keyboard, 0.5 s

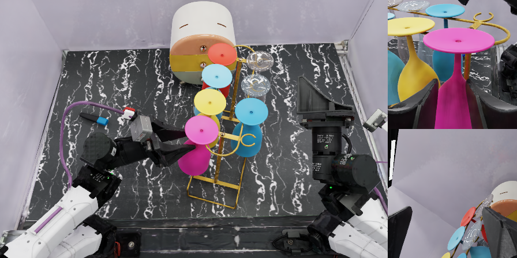R 226 538 417, 3 -44 90, 40 83 39, 91. L -33 651 355, 95 -17 25, 26 -1 -97, 36. Camera 951, -3 86 51, 100 3 0

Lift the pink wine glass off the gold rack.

L> d13 f2 w1 k1 e1 j1
